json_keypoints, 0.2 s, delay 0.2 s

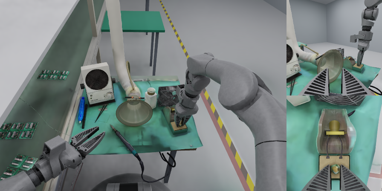R 622 -259 46, 10 2 -99, 22 -97 1, 20. L 468 115 192, 74 -65 -14, -66 -75 0, 29. Camera 14 -24 816, 73 -5 -68, -4 -100 3
{"right": {"points": [609.9, -260.9, 165.3, 617.7, -239.1, 45.9, 626.6, -278.2, 46.1]}, "left": {"points": [378.4, 193.7, 209.3, 451.6, 97.0, 192.3, 483.8, 133.6, 192.3]}}

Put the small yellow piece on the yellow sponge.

{"right": {"points": [610.4, -261.1, 166.7, 616.0, -229.6, 47.2, 629.4, -288.3, 47.5]}, "left": {"points": [378.3, 193.6, 209.4, 450.9, 96.2, 192.4, 484.2, 134.1, 192.4]}}
